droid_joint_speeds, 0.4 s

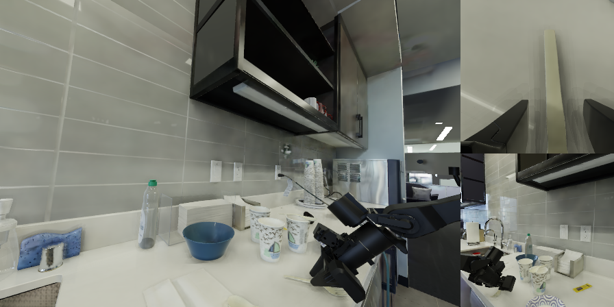R joints 9 86 56 -18 -11 -12, 391 95 23, 63 29 -72, 42 -91 0, 32. Camera 225 553 294, 75 -66 8, -66 -75 6

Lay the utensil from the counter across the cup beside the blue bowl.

[0.00, 0.02, -0.03, 0.06, 0.00, 0.00, 0.62]
